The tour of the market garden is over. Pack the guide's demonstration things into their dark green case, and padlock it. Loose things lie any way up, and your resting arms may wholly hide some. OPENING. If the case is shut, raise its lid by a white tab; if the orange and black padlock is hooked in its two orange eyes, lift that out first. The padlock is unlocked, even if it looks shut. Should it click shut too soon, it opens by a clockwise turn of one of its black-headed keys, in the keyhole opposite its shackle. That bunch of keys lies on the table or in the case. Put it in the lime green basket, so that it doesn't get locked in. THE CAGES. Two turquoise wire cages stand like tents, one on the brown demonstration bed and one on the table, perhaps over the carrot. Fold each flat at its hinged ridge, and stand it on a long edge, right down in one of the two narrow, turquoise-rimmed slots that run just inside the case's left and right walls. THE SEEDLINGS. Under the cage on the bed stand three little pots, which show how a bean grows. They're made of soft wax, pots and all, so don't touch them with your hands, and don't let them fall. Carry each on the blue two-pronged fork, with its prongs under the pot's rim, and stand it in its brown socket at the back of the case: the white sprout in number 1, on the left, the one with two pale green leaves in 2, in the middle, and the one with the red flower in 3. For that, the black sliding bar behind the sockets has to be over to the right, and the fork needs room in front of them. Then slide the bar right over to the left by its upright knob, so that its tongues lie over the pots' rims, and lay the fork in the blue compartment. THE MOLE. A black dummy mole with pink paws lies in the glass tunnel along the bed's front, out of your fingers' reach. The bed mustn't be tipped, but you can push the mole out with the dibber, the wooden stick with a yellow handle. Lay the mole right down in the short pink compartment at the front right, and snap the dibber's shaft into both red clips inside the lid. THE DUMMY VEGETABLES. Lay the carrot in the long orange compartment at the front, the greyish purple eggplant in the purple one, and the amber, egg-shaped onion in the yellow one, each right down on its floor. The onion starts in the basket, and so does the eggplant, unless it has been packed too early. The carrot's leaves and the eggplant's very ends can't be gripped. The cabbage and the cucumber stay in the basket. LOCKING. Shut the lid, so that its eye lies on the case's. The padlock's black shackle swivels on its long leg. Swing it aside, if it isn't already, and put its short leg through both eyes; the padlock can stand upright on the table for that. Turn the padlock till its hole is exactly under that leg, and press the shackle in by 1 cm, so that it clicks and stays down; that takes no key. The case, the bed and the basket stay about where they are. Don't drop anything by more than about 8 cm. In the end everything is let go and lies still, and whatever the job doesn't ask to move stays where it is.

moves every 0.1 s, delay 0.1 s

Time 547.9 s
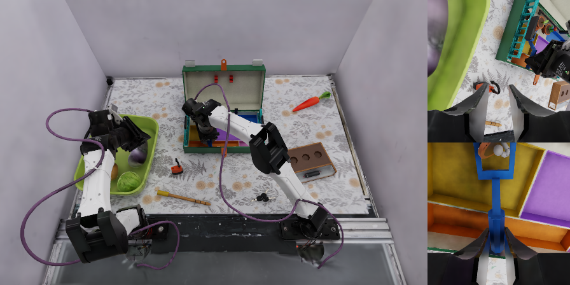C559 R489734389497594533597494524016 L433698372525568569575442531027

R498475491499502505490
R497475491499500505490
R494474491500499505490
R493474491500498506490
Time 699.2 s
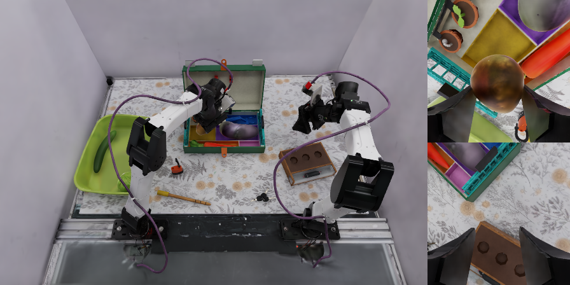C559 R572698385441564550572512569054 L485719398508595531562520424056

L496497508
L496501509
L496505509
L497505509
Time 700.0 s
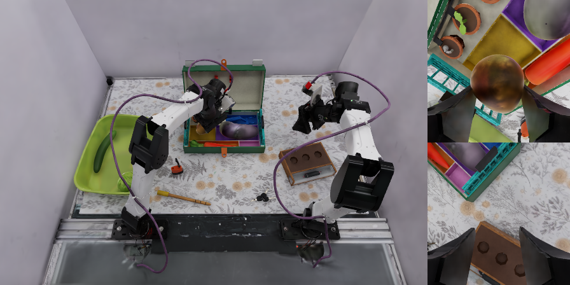C559 R572698385441564550572512569054 L485722400507595531561520424056

L496504507
L495503505
L496501504
L496501503
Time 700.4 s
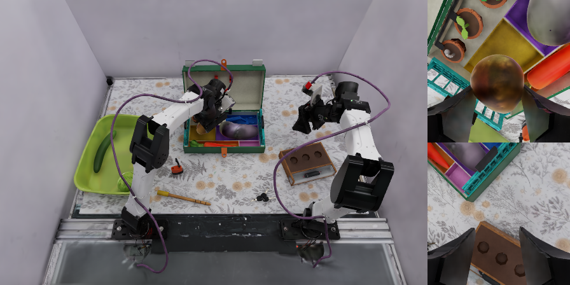C559 R572698385441564550572512569054 L485723401507595531562520424056

L495501503
L495501503
L495501502
L497501501
hold
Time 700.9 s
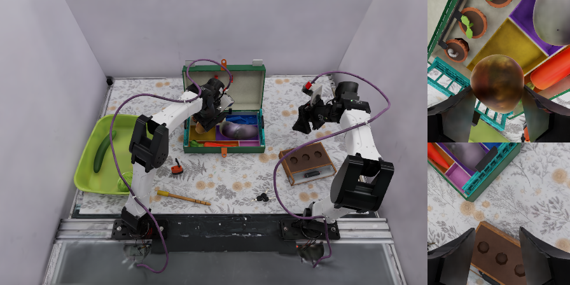C559 R572698385441564550572512569054 L484723402507595532562521424056

hold
hold
hold
hold
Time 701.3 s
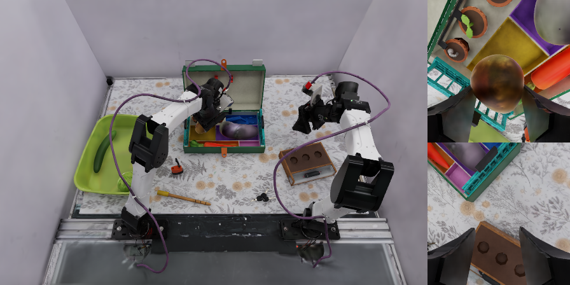C559 R572698385441564550572512569054 L484723402508595531562520424056

L499505500
L498510500
L497516501
L497517502
L498511504
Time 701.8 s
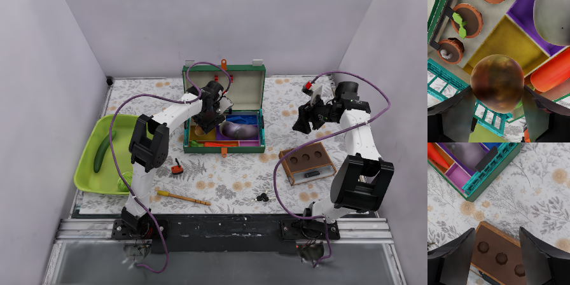C559 R572698385441564550572512569054 L483727401507595530562520424056

L499507505
L500503505
L499506505
L498509503
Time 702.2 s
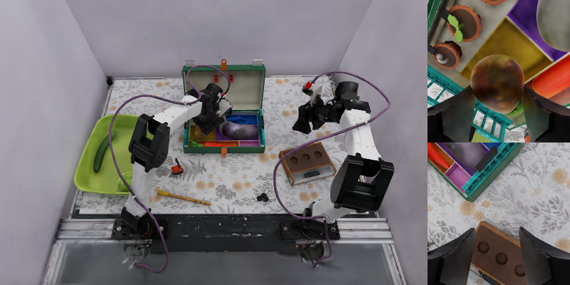C559 R572698385441564550572512569054 L483730402507595531562520424056

L497511502
L497510502
L498510503
L499509504
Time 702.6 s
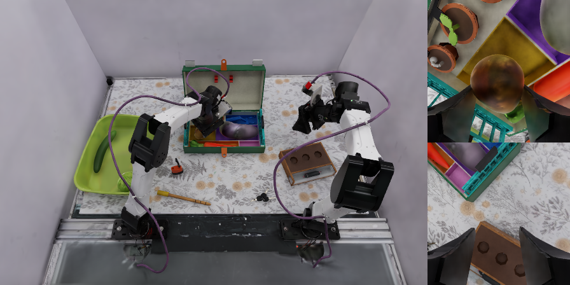C559 R572698385441564550572512569054 L482733401507595530562520424056

L499509504
L499506503
L499503503
L499501503
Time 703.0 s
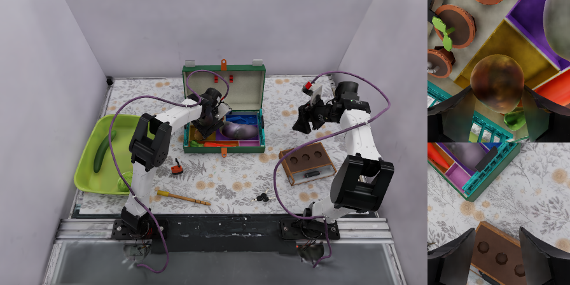C559 R572698385441564550572512569054 L482736401507595531562520424056

L499500503
L499500502
L499500501
hold
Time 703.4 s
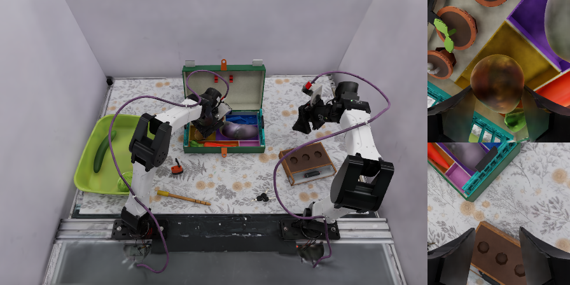C559 R572698385441564550572512569054 L482736402508595531562520424056

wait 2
L499500500501500500514
L500500500501500500514
L499500500500500500513
L500497501
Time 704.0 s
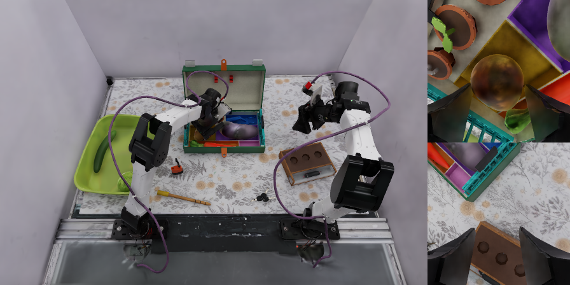C559 R572698385441564550572512569054 L482737402508595531562520424068

L500497501
L500497501
L501497501
L502487501501500500514
L504478501501500500514
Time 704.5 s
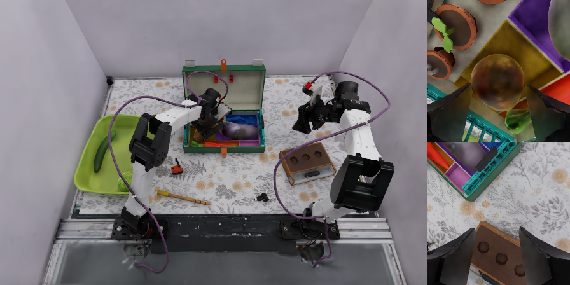C559 R572698385441564550572512569054 L482736402508595531562520424070

L505467500500500500517
L506462497500500500508
L511462488499500500500
L516467478497501500496
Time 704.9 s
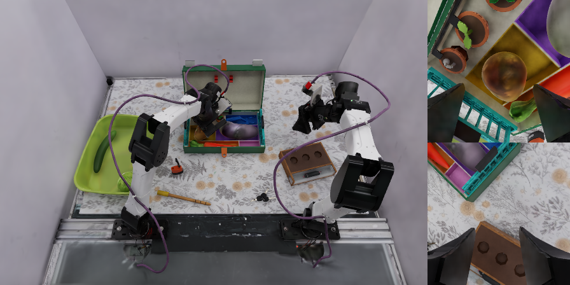C559 R572698385441564550572512569054 L483729404508594533562521424088

L522474465496501500468
L530478457497502499469
L533480453497501498480
L523481464499500497500
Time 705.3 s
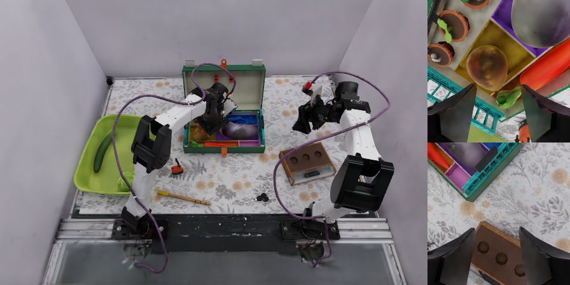C559 R572698385441564550572512569054 L489726397508596528559519421058

L520483464498499497487
L519486462498498498487
L524487456497499498491
L521487462497499498500
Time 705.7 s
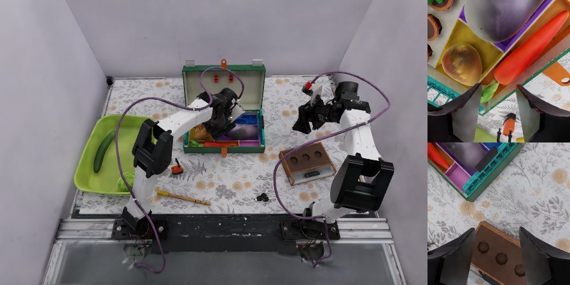C559 R572698385441564550572512569054 L495724389510596527558516420045

L522486461498500498500
L521486462497499497500
L523486457497498497500
L518486464498498498500
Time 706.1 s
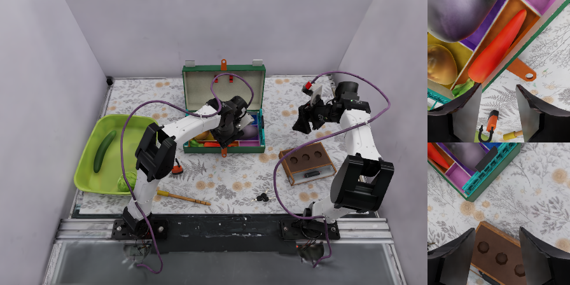C559 R572698385441564550572512569054 L503723379511596524556514418044

L520489461497499497500
L520491460497499497500
L523492456496499497500
L518491463497499498500
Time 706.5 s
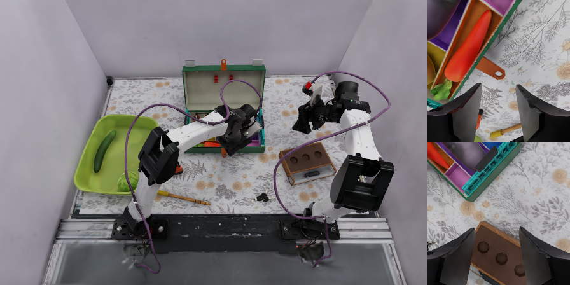C559 R572698385441564550572512569054 L509723370512597522555512417044

L520493461497500498500
L520496462497499498500
L524499458497499497500
L519499465497499498500
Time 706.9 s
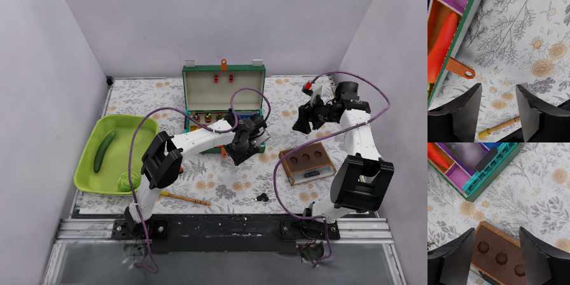C559 R572698385441564550572512569054 L515724362513597519553509416044

L520502464497499498500
L521506464496499498500
L525509460496499498500
L521509467496499499500
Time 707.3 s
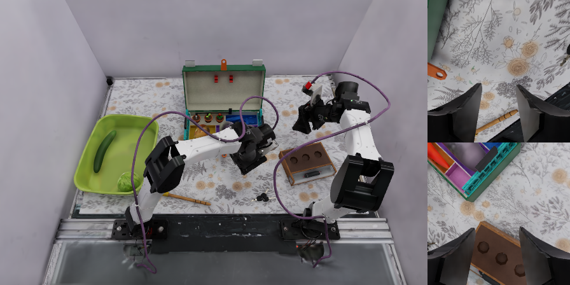C559 R572698385441564550572512569054 L522724351516597517551507415044

L524512465496499499500
L524512467496499499500
L526510468497499498500
L526506470497499497500
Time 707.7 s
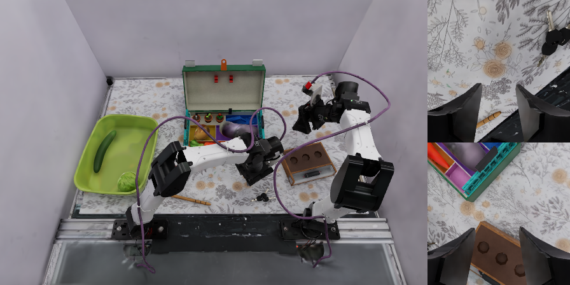C559 R572698385441564550572512569054 L527728342515598513550504413044

L524504472498499497500
L521503477498498497500
L518503481498498498500
L516503483498498498500
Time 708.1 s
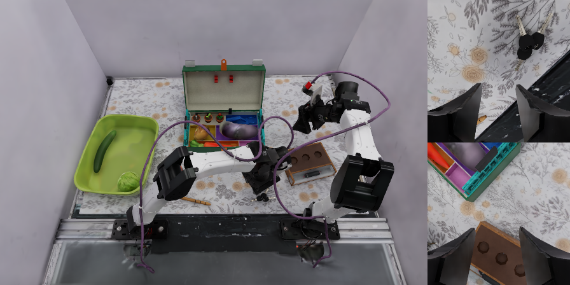C559 R572698385441564550572512569054 L532729335516598511549502413044

L514503484
L512502485
L512501485
L512501485499499498500
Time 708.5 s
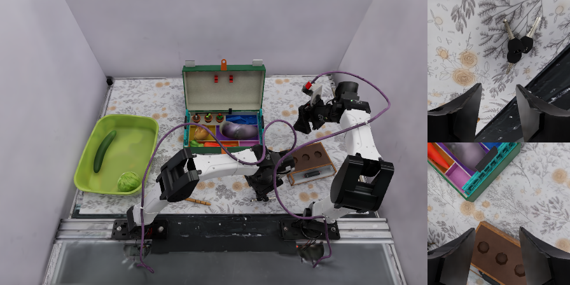C559 R572698385441564550572512569054 L534731332517598511549501413044

L511502485
L510502488
L509501490
L508501492
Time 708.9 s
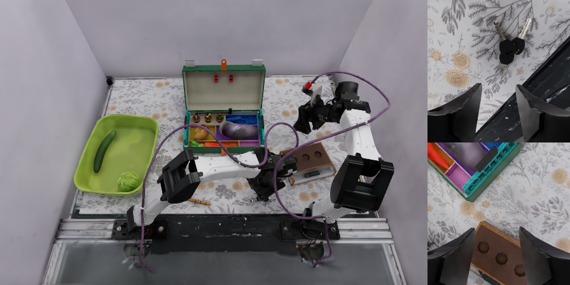C559 R572698385441564550572512569054 L536731330517598510549501413044

L507499493
L507499493
L507499493
L506499493
